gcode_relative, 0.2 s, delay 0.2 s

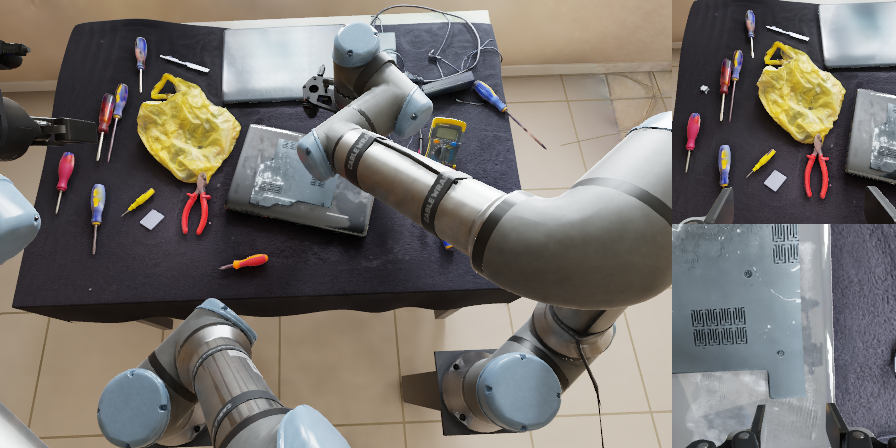R 533 -69 102, 2 -1 -100, 95 -30 2, 45. L 373 366 414, 47 0 -89, -1 -100 -1, 88. Camera 23 -15 953, 35 -1 -94, -4 -100 0

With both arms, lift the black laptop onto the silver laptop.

T1 G91 G1 X0.1 Y-0.1 Z-0.6
